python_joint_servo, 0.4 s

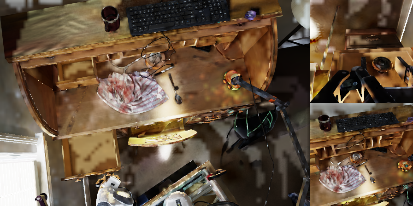R joints 75 44 -19 -149 24 199 60, 339 252 -104, 35 -8 -93, 36 93 6, 50. Camera 291 -42 1385, 19 -12 -98, -54 -84 0
arm.servo_j([1.304, 0.776, -0.338, -2.606, 0.412, 3.478, 1.039])
arm.gripper.move(0.050)

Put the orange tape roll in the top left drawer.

arm.servo_j([1.790, 0.461, -0.811, -2.765, 0.520, 3.204, 0.887])
arm.gripper.move(0.049)
